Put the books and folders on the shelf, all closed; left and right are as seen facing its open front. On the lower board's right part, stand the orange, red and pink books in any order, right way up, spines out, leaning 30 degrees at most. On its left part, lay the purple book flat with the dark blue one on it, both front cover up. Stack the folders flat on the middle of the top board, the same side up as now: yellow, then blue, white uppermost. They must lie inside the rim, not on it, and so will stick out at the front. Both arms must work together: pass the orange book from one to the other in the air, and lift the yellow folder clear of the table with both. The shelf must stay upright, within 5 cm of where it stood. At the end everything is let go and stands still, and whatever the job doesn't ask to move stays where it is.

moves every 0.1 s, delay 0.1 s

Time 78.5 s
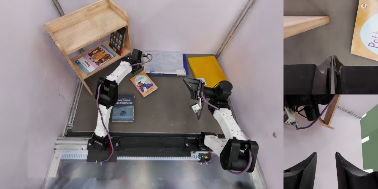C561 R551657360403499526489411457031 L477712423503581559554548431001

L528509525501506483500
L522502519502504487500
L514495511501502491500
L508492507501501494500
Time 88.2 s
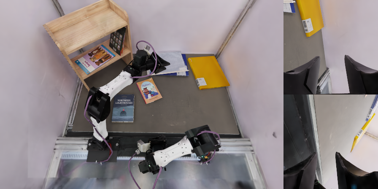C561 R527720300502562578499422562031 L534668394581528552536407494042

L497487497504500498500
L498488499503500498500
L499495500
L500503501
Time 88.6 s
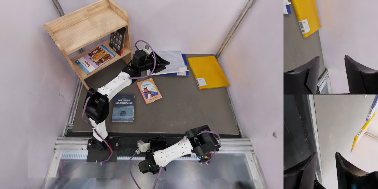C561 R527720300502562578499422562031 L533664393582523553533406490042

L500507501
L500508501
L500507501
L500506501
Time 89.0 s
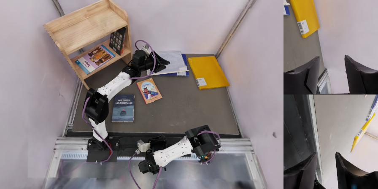C561 R527720300502562578499422562031 L533663393582523553533406489042

L500505501
L500505501
L500505501
L500505501
L498512504497498505500
L495518507495496508500
L487536515490490519500
L480550524487485528500
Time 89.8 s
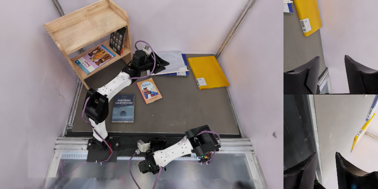C561 R527720300502562578499422562031 L533666393581528552536407493042

L468566532486480540540
L458580534485477548540
L448591531485477555531
L441595526485479559500
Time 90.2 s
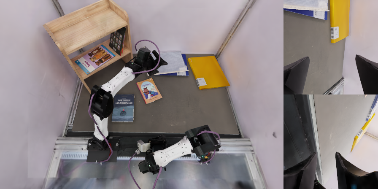C561 R527720300502562578499422562031 L527682402558556559562423512081

L438591518486483559500
L436583513488486558500
L441566507491490552500
L447551503493493546500
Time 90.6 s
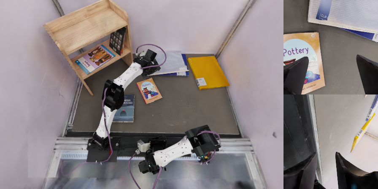C561 R527720300502562578499422562031 L513709411512582556587464533083

L459533499496496535500
L469518498498498527500
L480505496499499519500
L489497498501500513500
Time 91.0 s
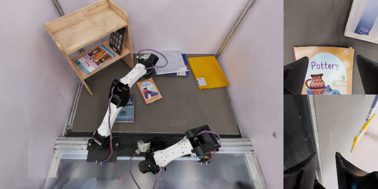C561 R527720300502562578499422562031 L503722412486585550592492538083

L494495498501501509500
L496497496501501508500
L498497496500501507500
L498497496500501506500
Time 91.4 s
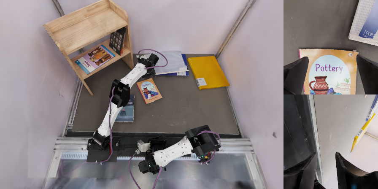C561 R527720300502562578499422562031 L500721413481584551592498539083

L499498497500501505500
L498500497500501504500
L498501499
L498501501
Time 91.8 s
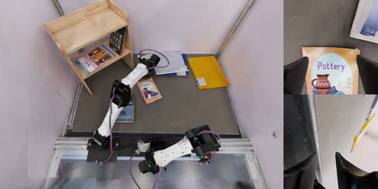C561 R527720300502562578499422562031 L500721412478583551593502538083

hold
hold
hold
hold
L495504506499500499484
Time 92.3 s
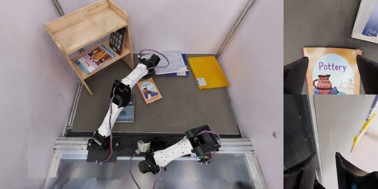C561 R527720300502562578499422562031 L500721411477583551593503538083

L489507511498500498484
L488514514498500498488
L489519515
L493522514500500497500
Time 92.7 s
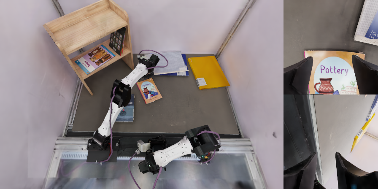C561 R527720300502562578499422562031 L498723413475583550593505537068

L499523512501500496500
L503522507500501496500
L502522503499501497500
L502521500499500497500
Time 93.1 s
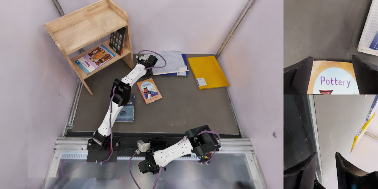C561 R527720300502562578499422562031 L497728416476583551593504538068

L501520496
L503515493499500497500
L506508490499501497500
L509506485499502497500
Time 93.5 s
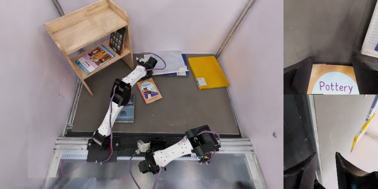C561 R527720300502562578499422562031 L496732416476583551593504538068

L511506480499503497500
L515505473497504497500
L519506467495506497500
L521506462491507497500
